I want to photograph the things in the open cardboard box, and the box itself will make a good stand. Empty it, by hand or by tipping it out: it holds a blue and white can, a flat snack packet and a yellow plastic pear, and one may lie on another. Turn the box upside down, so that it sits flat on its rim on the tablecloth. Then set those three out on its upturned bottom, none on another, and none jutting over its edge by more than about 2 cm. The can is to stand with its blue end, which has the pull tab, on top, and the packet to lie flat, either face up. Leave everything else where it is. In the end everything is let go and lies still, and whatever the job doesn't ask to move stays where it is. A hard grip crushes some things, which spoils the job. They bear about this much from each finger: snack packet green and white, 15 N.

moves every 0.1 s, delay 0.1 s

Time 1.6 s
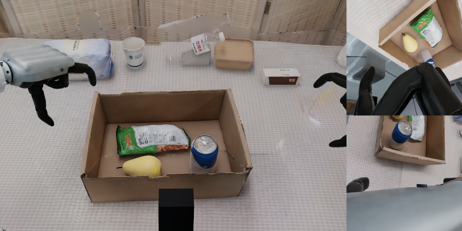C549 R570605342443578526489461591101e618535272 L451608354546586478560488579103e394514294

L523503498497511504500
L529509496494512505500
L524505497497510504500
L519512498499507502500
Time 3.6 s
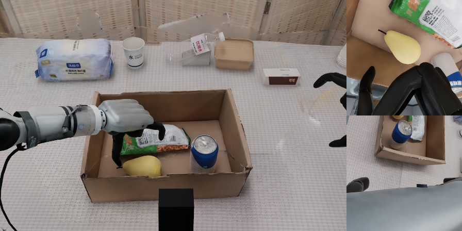C549 R570605342443578526489461591101e618535272 L480645351531587461579500562103e403546319

L502507500
L502507499
L502507500
L502505500
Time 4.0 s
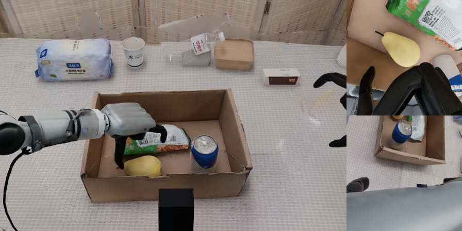C549 R570605342443578526489461591101e618535272 L481647351531587461579500562103e404549319

L501503500
hold
hold
hold
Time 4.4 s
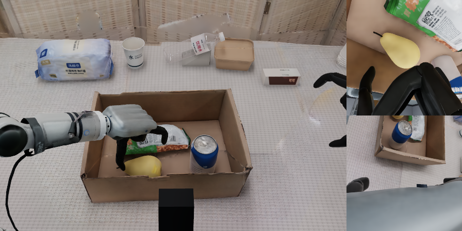C549 R570605342443578526489461591101e618535272 L481648351531587461578500562103e405551320

L500511499
L501522497500499501500
L501526495
L502522496499498499500
L501517498
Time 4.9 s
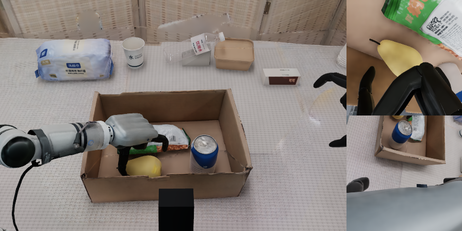C549 R570605342443578526489461591101e618535272 L482656350531587461578500563103e406556320

L501512497
L501507499
L501505499
L501502500500500500460
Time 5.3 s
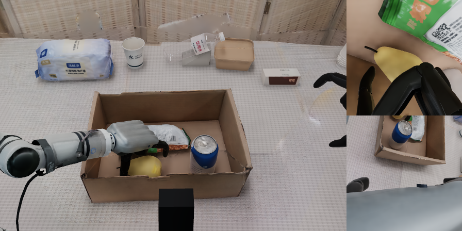C549 R570605342443578526489461591101e618535272 L482660349532586461577500564103e406561319

L500501499500500500460
L500500500500500500460
L500500500500500500460
L500500500500500500460
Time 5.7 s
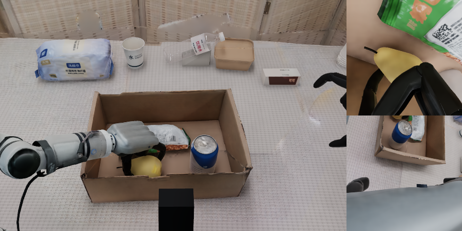C549 R570605342443578526489461591101e618535272 L482661349532587461577500564068e407562319

L500500500500500500460
L500492500
L500485500
L501473501
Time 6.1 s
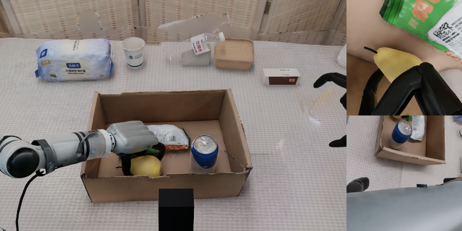C549 R570605342443578526489461591101e618535272 L482659349532586461577500564068e406560319

L501465501
L501476501
L501491501
hold
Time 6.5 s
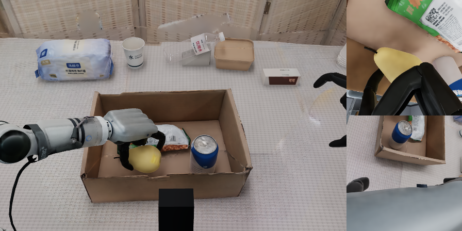C549 R570605342443578526489461591101e618535272 L482650349532586461577500564068e405551320

hold
hold
L487483508500497500490
L473468516500493500490
L466460523501491500490
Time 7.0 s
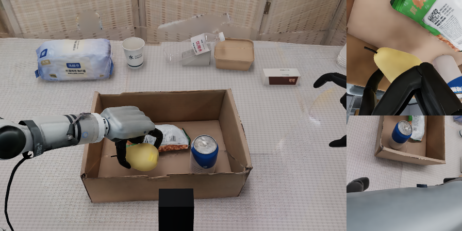C549 R570605342443578526489461591101e618535272 L479646350533586461575500566068e403547318

L466461520501492501490
L464465521501492501490
L462469522501492500490
L463480521501493501490
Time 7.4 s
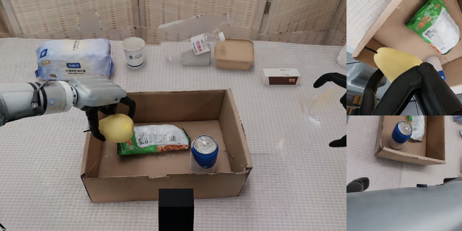C549 R570605342443578526489461591101e618535272 L465631358539586466566500575068e397533311

L465488520502494502490
L469492517501495501490
L469497518501495501490
L467502520501495502490
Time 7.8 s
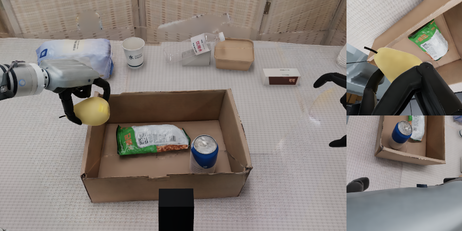C549 R570605342443578526489461591101e618535272 L452626365541586470559500581068e394528306

L469505518500494501490
L470511516501494501490
L472517515501495500490
L474518513500495500490
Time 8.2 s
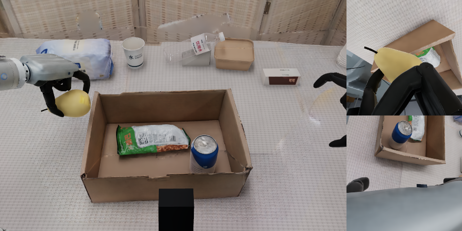C549 R570605342443578526489461591101e618535272 L440629372543586474552500585068e393530305

L477521513500495501490
L479525513500494500490
L479527511500494500490
L480528510500495500490
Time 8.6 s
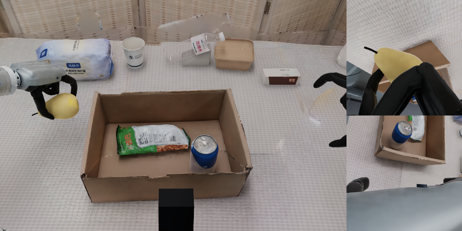C549 R570605342443578526489461591101e618535272 L430637378544587477545500589068e393538307

L481529510500495500490
L482530509500495500490
L486527507500496500490
L490523505500497500490
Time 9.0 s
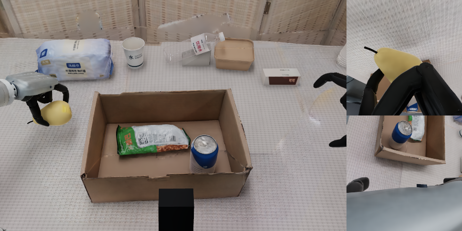C549 R570605342443578526489461591101e618535272 L423649382546587481539500592068e393548309

L493518504
L494515503500498500490
L496509502
L498508501
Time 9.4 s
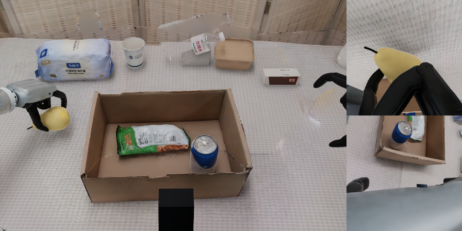C549 R570605342443578526489461591101e618535272 L420655383546587482536500593068e395556310

L498508501
L499509500
L499508500
L498508500
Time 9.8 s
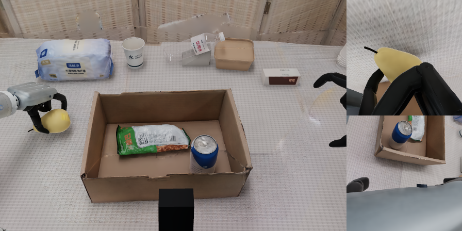C549 R570605342443578526489461591101e618535272 L419658384546587482536500593068e396559310

L499505500
L500504499
L500504499
L500503499
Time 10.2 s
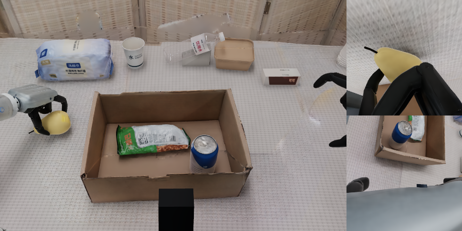C549 R570605342443578526489461591101e618535272 L419660384546587482536500593068e397561310

hold
hold
hold
L500501500500499500520
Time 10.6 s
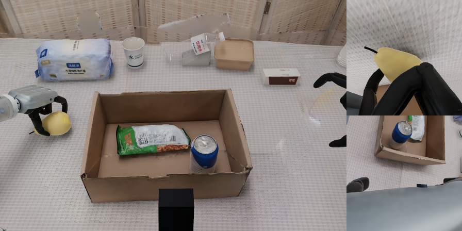C549 R570605342443578526489461591101e618535272 L419661384546587482536500593068e397561310

L500501500500499500520
L501500500500499499517
L500500500500500499505
hold
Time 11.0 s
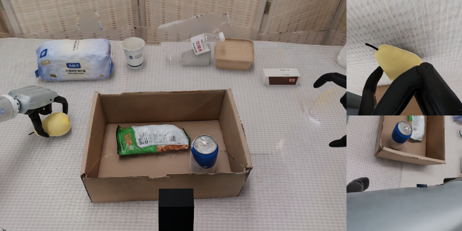C549 R570605342443578526489461591101e618535272 L419661384547586483535500594076e397561310

hold
hold
L501482500500499501500
L501464501
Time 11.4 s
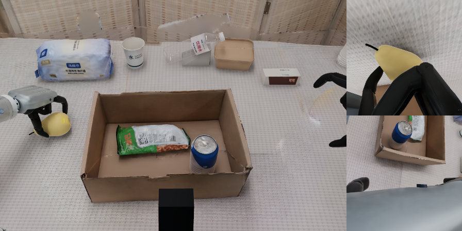C549 R570605342443578526489461591101e618535272 L419660383546587482535500594076e396560310

L510454502500496501522
L518457500501495503522
L534463496500493500512
L524478495499493499500
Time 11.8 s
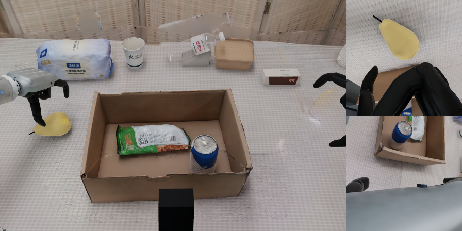C549 R570605342443578526489461591101e618535272 L423645384541590486532500595095e393545308

L531478493498492500500
L532478494500492504500
L537477496501492502500
L532482495500493503500
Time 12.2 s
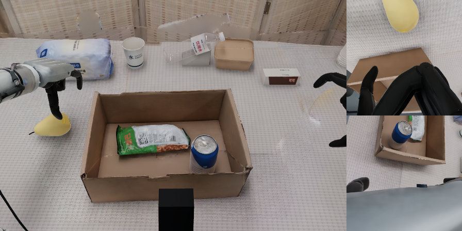C549 R570605342443578526489461591101e618535272 L436636381539591489523502597095e400534315

L532485496501493504500
L534488495501493504500
L535492493501494503500
L536496494501494503500
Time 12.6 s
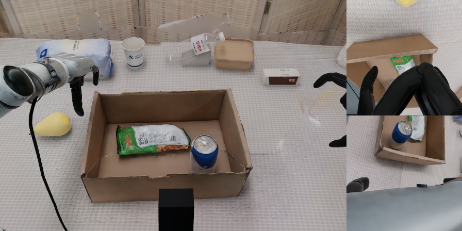C549 R570605342443578526489461591101e618535272 L450631379535593493514503599095e415529323

L538500495501494504500
L539502494501494504500
L536508496501494504500
L533514496501494504500
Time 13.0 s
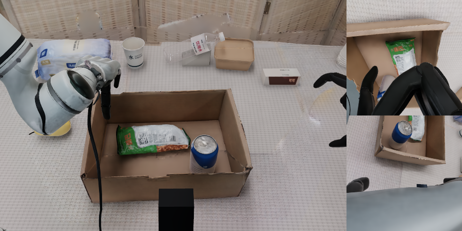C549 R570605342443578526489461591101e618535272 L464631377530595496505503600095e433533330

L529516496501494504500
L526521497501494504500
L523525498502494503500
L521526496501494503500
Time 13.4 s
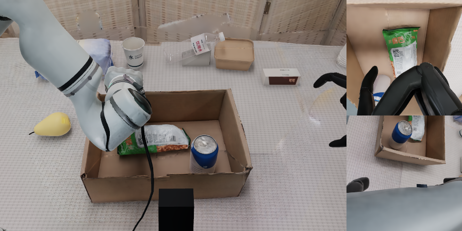C549 R570605342443578526489461591101e618535272 L475639375524597499497502600095e450542332

L513516498501496502500
L511513500501497501500
L508513501501496502500
L510514499501497502500
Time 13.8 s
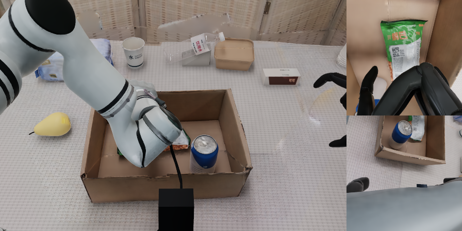C549 R570605342443578526489461591101e618535272 L480647374521598501491501600095e459552330

L508511500501497501500
L506509500
L504506501501498500500
L504505500
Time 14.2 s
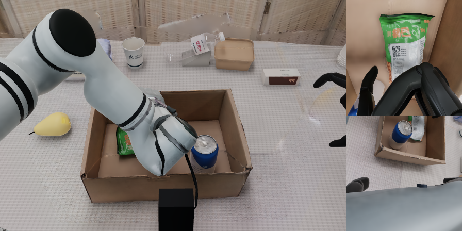C549 R570605342443578526489461591101e618535272 L483651374519598502488501599095e464557328

L504505501501499501500
L504505501
L505505500500498500500
L504504500
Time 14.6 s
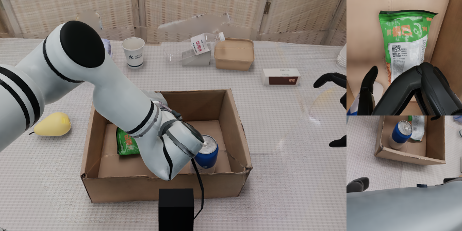C549 R570605342443578526489461591101e618535272 L485653374517598502487500599095e466560327

L502501501
hold
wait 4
L501513501
L502526501
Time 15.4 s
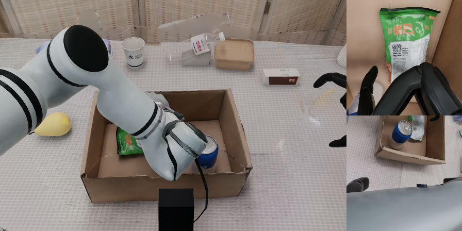C549 R570605342443578526489461591101e618535272 L485655374518598502486500599095e467562326

L502529498500500501493
L501522499500500501493
L500513500500501500493
L499508499500501500495
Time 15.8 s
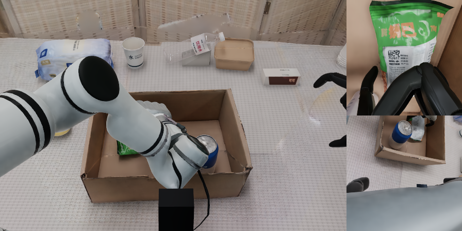C549 R570605342443578526489461591101e618535272 L486664374517598503486500599093e469569322

L499504500500500500487
L500503499500500500487
L499501500500500500487
L499501499500500501487
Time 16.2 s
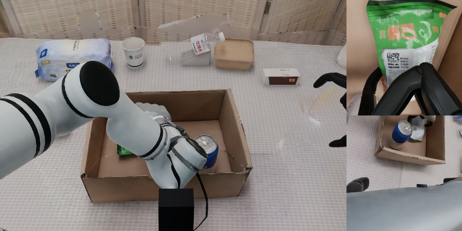C549 R570605342443578526489461591101e618535272 L486665374518598503486500599073e469570322

L499501500500500501487
L500500500500500500491
hold
hold
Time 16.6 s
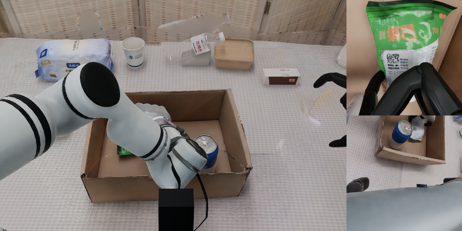C549 R570605342443578526489461591101e618535272 L486665374517598502486500599055e469571321

hold
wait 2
L500493500
L500485500
L500473501
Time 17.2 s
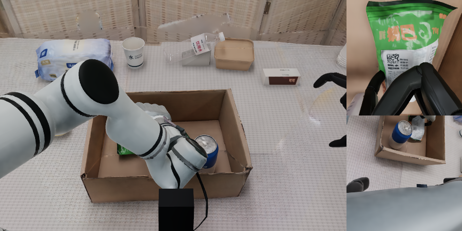C549 R570605342443578526489461591101e618535272 L486664374517598502486500599054e469569322

L500465501
L500476501e500478507
L500492501e504490501
hold
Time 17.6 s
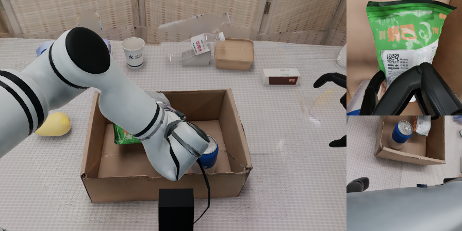C549 R570605342443578526489461591101e618535272 L486654374518598503486500599054e468561326

hold
hold
hold
R487507503498496497500 L497486503
R475515506496491495500 L493473507
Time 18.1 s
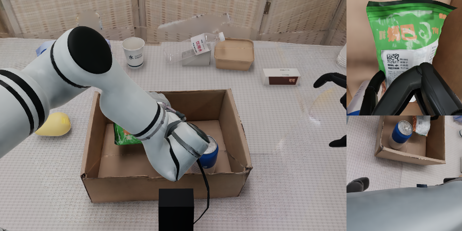C549 R569606342444579526487461591101e618536273 L486654374517598502486500599054e468559326

R470515507495490496500 L492468510
R472516508496491495500 L489472509
R469517508495490494500 L486474508500502500500
R471515506495491495500 L485477508
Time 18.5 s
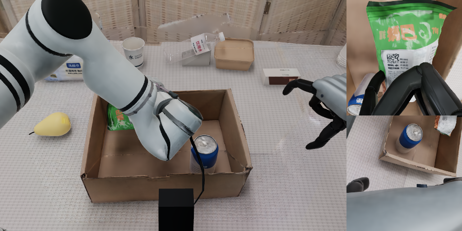C549 R558612345448584513472468591101e617537280 L482642377518598502487500599054e463550329

R472514507496491495500 L479483507500504500500
R470517508495490495500 L473487507499506500500
R471515507495490495500 L470490507500505501500
R474515506496491495500 L469493507500506500500
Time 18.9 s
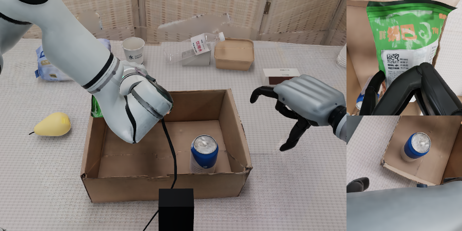C549 R546619348454589501458477588101e614538289 L473635380518598501493500600054e452542332

R473515507496491495500 L466496505499508500500
R472516507495491495500 L461496506500508501500
R482509505497494497500 L476498504500505500500e471496498
R481511504497494496500 L476500499500505500500e470497497
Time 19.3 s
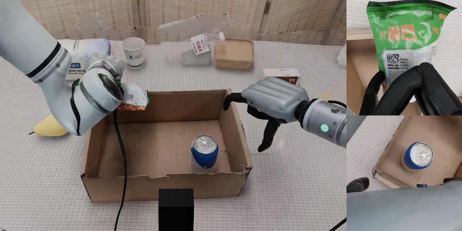C549 R536624350461591491446485583101e609540299 L460633383517599500502500600054e438536332

R475515507496492494500 L472499495500507500500
R471514506495491495500 L464499495499507501500
R477512506496492496500 L467500488499506500500
R480512505497493496500 L469500481500506500500
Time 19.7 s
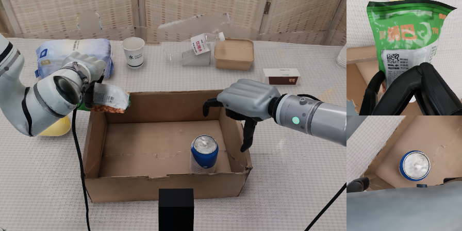C549 R527630352469593482436493577101e603540308 L449633381517598498512500599054e425534329

R481511504497494497500 L471502478500506501500
R486507503498496498500 L474501477500505501500
R491505502499497498500 L476502473500505500500
R492504502499497498500 L475503471500505500500
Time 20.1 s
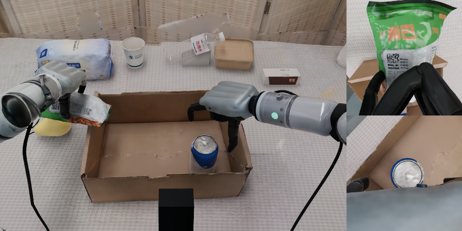C549 R521633354474594477431498572101e598541313 L439633372517598497520500598054e414533324

R495503501 L482502481
R498501500 L483501481500502500500
L482500476500504500500
L474503470499504500500
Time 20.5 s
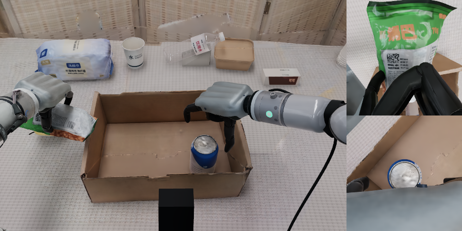C549 R519634354476594476429500571101e596541315 L432634363517598496525500597054e405533319

L483502481
L483502481500503501500
L482502476500505500500
L475504470500504500500
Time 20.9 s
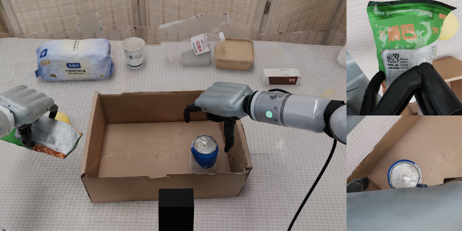C549 R519634354476594476429500571101e596541315 L425634354517598495531500595054e398533312

L483503481
L485509484500502501500
L484515482500504500500
L484517481
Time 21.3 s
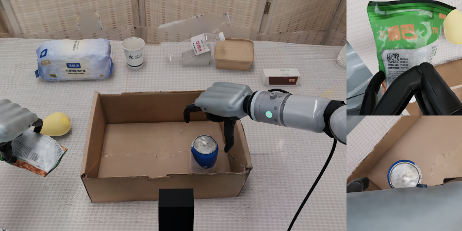C549 R519634354476594476429500571101e596541315 L417637345517598494535499594054e392535306

L491522489
L496530494501501500500
L497532494
L500529497
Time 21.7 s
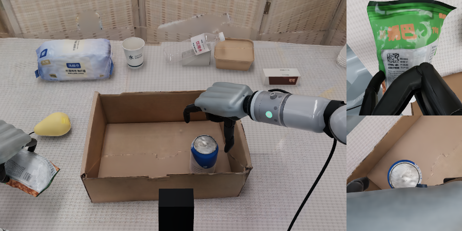C549 R519634354476594476429500571101e596541315 L413647340515599493537501593054e389544304

L502526500
L502524500
L501520500e499518494
L501512500e498510494
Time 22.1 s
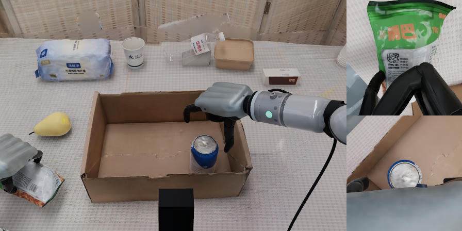C549 R519634354476594476429500571101e596541315 L413657340516599494537500593054e390554303

L501510499
L501510500
L501510500
L501508500
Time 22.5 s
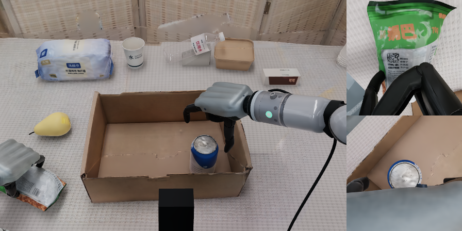C549 R519634354476594476429500571101e596541315 L413661340516599494537500593054e389559301

L501508500
L501507499
L501506500
L501506500
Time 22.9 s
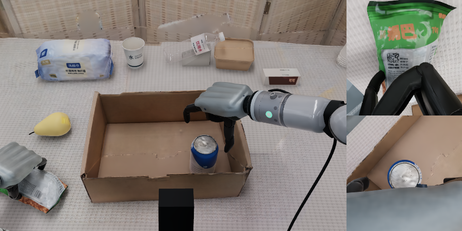C549 R519634354476594476429500571101e596541315 L413664340516599494537500593054e390561301

L501504500
hold
hold
hold
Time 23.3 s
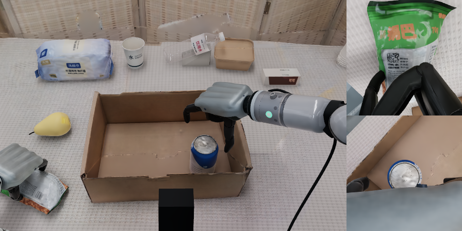C549 R519634354476594476429500571101e596542315 L413665340516599494537500593054e390562301

R498514499
R497529498
R499530496
R500522498
R500513500
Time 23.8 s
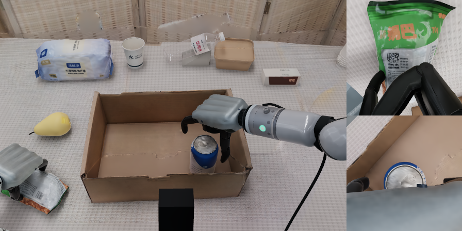C549 R518644353476594476429500571101e595550316 L413665340516599494537500593054e390562301

R501508500
R501504501500500500460
R501502500500500500460
R501501500500500500460
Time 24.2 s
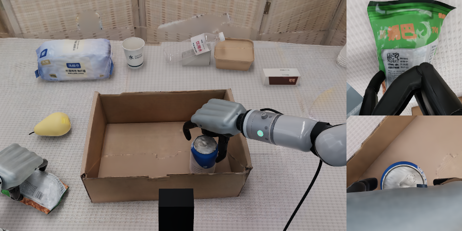C549 R518646353476594476429500571071e595553316 L413665340516599494537500593054e390562301

R501501500500500500460
R501501500500500500460
R501501500500500500460
R501493500
